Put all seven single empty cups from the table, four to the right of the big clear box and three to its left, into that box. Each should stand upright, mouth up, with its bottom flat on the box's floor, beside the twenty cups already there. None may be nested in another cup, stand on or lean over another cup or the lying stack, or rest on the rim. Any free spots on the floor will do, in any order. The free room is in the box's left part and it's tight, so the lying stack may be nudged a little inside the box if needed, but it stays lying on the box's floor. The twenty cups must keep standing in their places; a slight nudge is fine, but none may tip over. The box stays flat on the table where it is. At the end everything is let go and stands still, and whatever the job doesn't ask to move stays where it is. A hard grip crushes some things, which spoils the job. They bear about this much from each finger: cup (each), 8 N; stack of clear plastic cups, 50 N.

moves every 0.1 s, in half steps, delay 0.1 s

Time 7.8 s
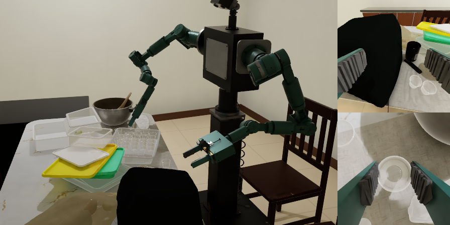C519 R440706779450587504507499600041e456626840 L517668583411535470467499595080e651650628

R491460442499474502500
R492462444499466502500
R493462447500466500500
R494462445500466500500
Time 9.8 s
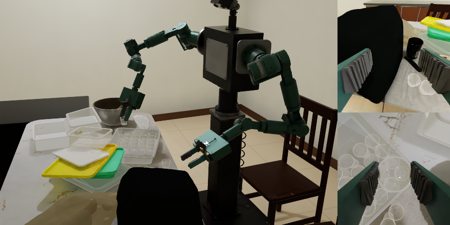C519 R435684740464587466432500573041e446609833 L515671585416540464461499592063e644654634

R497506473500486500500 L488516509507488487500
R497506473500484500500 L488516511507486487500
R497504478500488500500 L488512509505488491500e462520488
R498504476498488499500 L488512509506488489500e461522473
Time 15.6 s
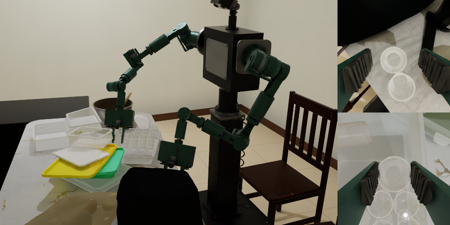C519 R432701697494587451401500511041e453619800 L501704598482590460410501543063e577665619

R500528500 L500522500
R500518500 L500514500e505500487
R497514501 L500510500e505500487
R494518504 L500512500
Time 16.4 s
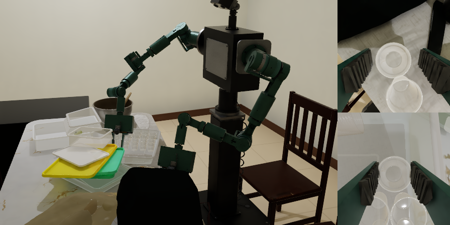C519 R431709698494587451401499511041e455622799 L501710598482590461410501543059e579665618

R500502500498500499507 L500502500500500500484
R500500500500500500507 L499500502500500500491
hold
hold
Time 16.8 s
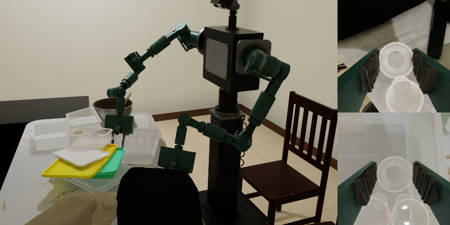C519 R431709698494587451401500511048e455622799 L501710598482590461410501543041e579665618

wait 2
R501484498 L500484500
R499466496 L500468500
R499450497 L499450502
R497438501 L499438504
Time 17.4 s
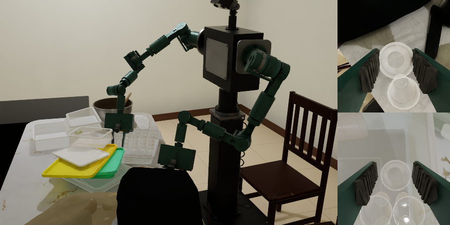C519 R431705697495587451401500511048e454620800 L501706598482590461410501543041e577665618

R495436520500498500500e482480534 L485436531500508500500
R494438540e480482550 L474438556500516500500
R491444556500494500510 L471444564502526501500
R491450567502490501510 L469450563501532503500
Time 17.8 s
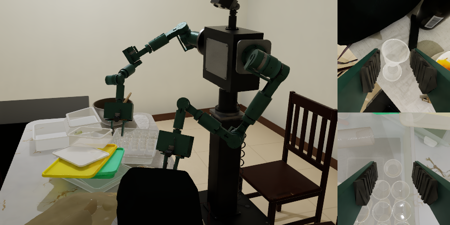C519 R431691703496587451400500509051e449615807 L497693606479590462414501550040e569662621

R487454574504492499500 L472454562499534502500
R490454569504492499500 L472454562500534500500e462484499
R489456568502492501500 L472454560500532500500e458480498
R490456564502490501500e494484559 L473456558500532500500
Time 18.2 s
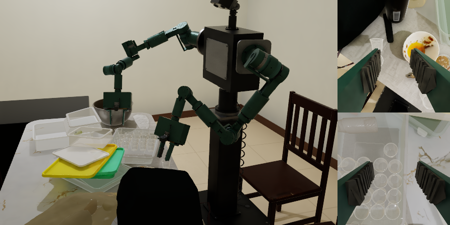C519 R429681717500588453400501502058e445609820 L491683620470590469429500571039e562659623

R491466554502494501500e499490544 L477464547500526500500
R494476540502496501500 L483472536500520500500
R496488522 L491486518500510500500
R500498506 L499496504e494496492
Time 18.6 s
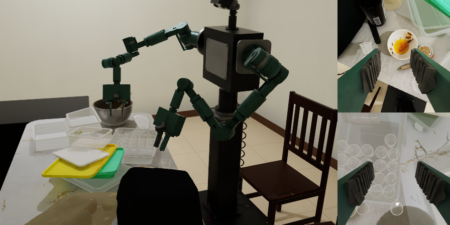C519 R428675728501589454400500497058e444606830 L487676628465590475442500582039e557656625

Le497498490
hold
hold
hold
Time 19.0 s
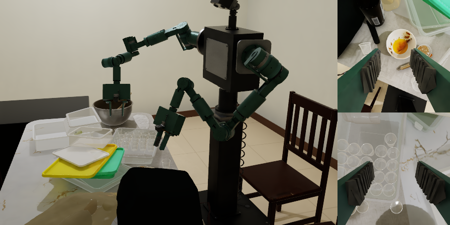C519 R428674728501589454400500497058e444606830 L487676629465590475443500582039e556656624

R499506510 L501506490503498497523
R498514518501498498500 L503512480505496493523
R496516522 L504514478505496493514
R498516523 L504514478505498493500
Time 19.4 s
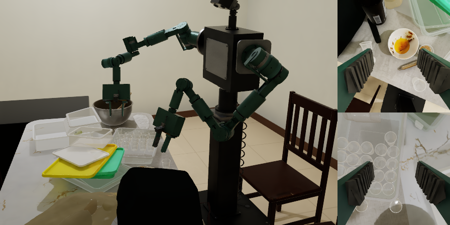C519 R427675730502589454400500496058e445606832 L487677627467592477442500581060e556656622

R496516524500498500500 L504512476505498493500
R496516524 L504512476505496493500e495498473
R498516525500498500500 L504514476505496491500e495496473
R498512518 L504510482504498495500
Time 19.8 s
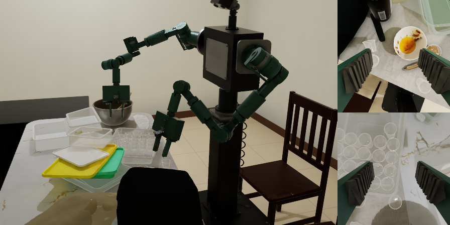C519 R427679735503589454400501495058e446607836 L488680622473594480440500580062e555656619

R498512516502498501500 L503510484506498496500
R497516520 L503512480507496492500
R498516523500496500500 L504512476506496489500
R498516523 L504512478507496492500
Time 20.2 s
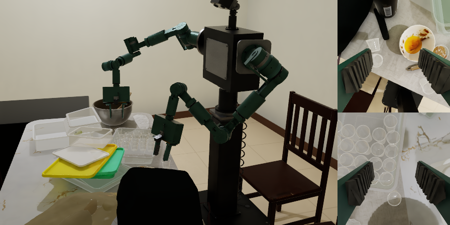C519 R426682739503589455400500493058e446607839 L489682617479596483438500578062e554655616

R498518523501498498500 L504514478507496492500
R496518522502496501500 L504514476507496492500
R497510516 L503508484504496495500
R498510516 L503508484505498493500
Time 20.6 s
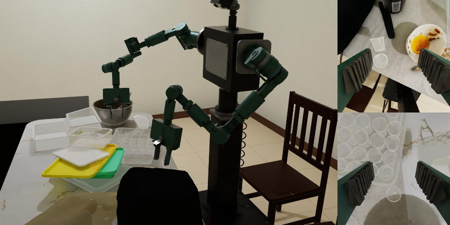C519 R426685744505589455400500490058e447608842 L490685612485598488435500576062e553654613

R499516521501498498500 L505512480507496492500
R498518523e508514513 L504514478507496492500
R496516522500498500500 L504514478507496492500
R498518525 L504512478507496492500
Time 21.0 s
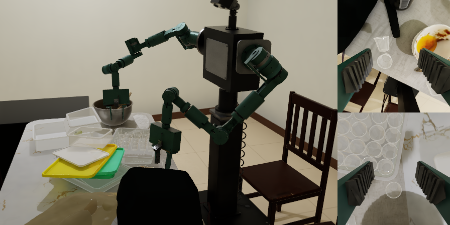C519 R425688748506589456401501489058e448610845 L491688608492599492433501574062e553654610

R498516525502496501500 L504514478507496492500
R498510516 L501508485506496496500
R498510512 L502510488506498496500
R498514516 L503514486506498494500
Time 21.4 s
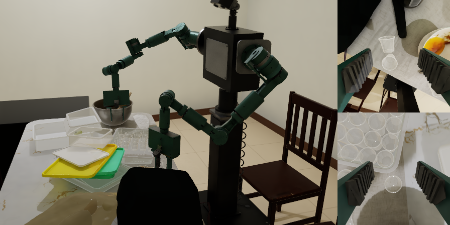C519 R425691752506590456401500486058e450610847 L492691605497600497431500572062e552653607

R498516518500498500500 L503514484505496493500
R498514516 L502514488505496493500
R499512515501498498500 L501512490506498496500
R499508510 L501508492505498498500
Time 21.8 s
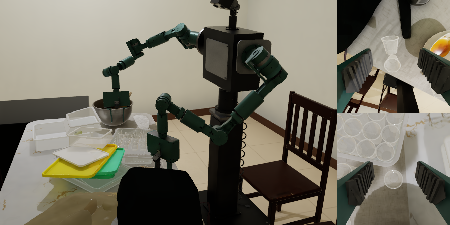C519 R425694755507590456401501485058e450611849 L493694602502600501429501571062e551652605

R499508508 L500510494
R499510508 L499512496503500497500
R499510508500498500500 L499510496
R500508506 L501508498501498496500
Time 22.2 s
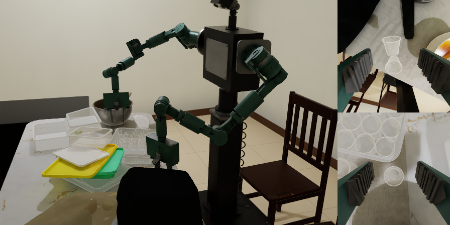C519 R425696757508590457401501484058e451612850 L493696601504600504429500570062e551652604

R498506506 L501508498
R498506506 L499508497503498499500
R500506506 L501508498
R500506506 L501506498
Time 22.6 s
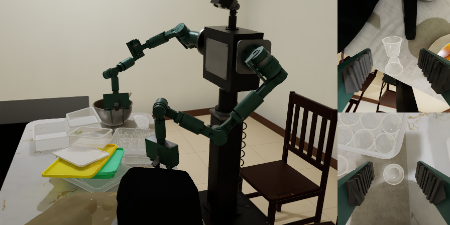C519 R425697758508590457401501484058e451612850 L493698600506600505428501569062e550651604

R499506504 L501506498
R500506500 L500506500
R500506500 L500504500
R499506502 L500504500501500498500
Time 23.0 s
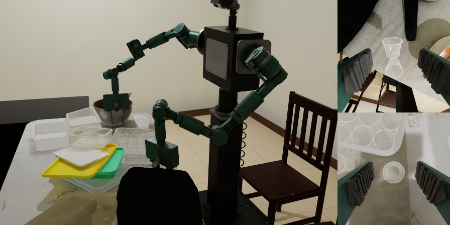C519 R424698759508590457401501484058e452613850 L493699600506600505428500569062e551652604

R499504502 L500506500
R500504500 L500504500
R500506500 L500504500
R500504500 L500504500
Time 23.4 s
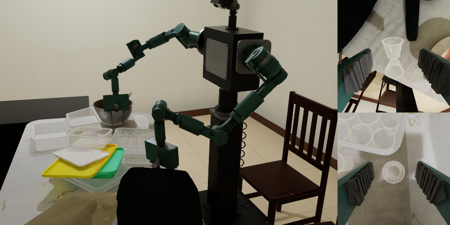C519 R424699759508590457401501484058e452613850 L493700600507600506428501569062e551651604

R500504500 L500504500
R499506502 L500506500
R501506503 L500504500
R500504500 L500504500
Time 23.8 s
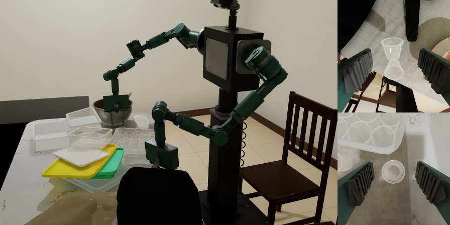C519 R424701759508590457401501484058e452614850 L493701600507600506428501569062e551652604

R500504500 L500504500
hold
hold
hold
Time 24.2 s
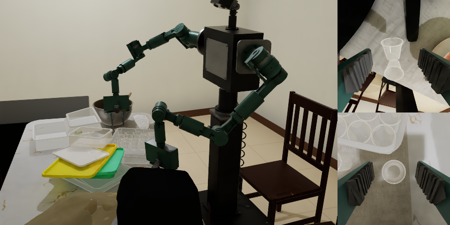C519 R424701759508590457401501484058e452614850 L493701600507600506428501569062e552652604

hold
L501506496500496500500
L503512492499492502500
L505520493499494502500
L504524495500496500500
L503526499
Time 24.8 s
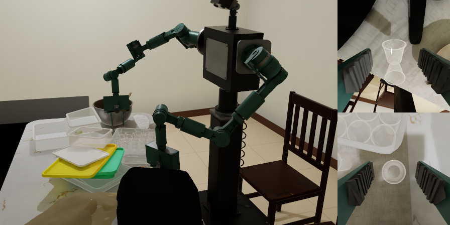C519 R424701759508590457401501484058e452614850 L493705599506600506425500567062e553653603

L500526500
L500522500
L500518500
L500510500
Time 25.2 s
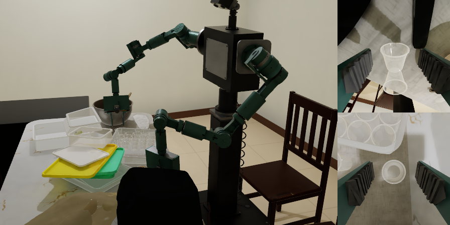C519 R424701759508590457401501484058e452614850 L494710599505600506424500565062e555654603

L500508500
L500510500
L502510501
L500510500
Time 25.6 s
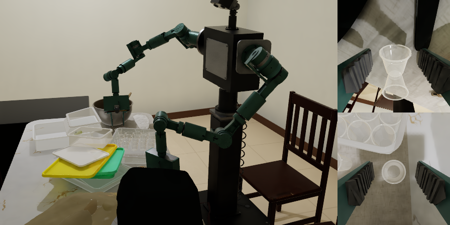C519 R424701759508590457401501484058e452614850 L494712599505600506424500565062e555654604

L500508500
L500506500
L500506500500500500483
L500504500500500500483
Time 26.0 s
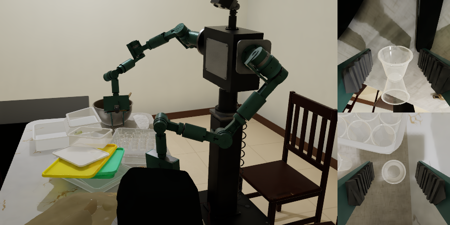C519 R424701759508590457401501484058e452614850 L494713599505600506424500565058e556655604

L500500500500500500485
L500500500500500500491
hold
hold
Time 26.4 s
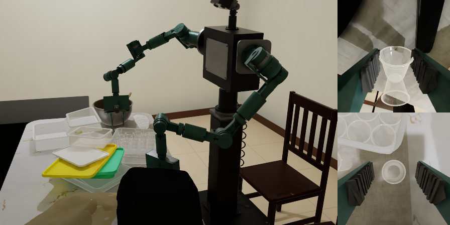C519 R424701759508590457401501484058e452614850 L494714599505600506424500565040e556655604

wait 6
L498482499
L498464499499500502500
L497456497487508512500
L495458496478516520500
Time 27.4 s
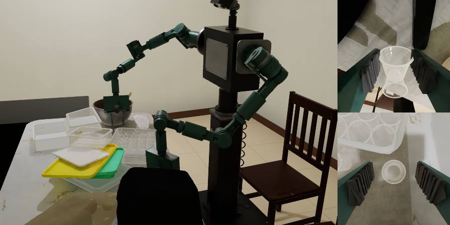C519 R424701759508590457401501484058e452614850 L493709598503600504425500567040e556655604

L498464499477516522500
L498468499479516522500
L501472504479518522500
L503474510479518522500
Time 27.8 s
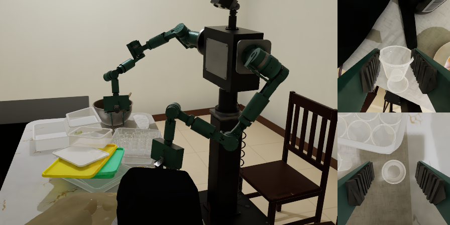C519 R424701759508590457401501484058e452614850 L492701598486598488434500575040e564659605

L507478517481516525500
L507482522482516526500
L510488525482518526500
L511492527482518527500
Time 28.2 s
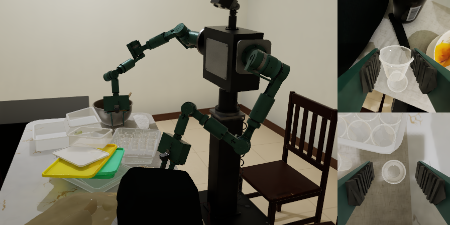C519 R424701759508590457401501484058e452614850 L493696602465591477445500584040e577663605

L515498529484516526500
L513502528486516527500
L513502528486518527500
L514500526486518527500
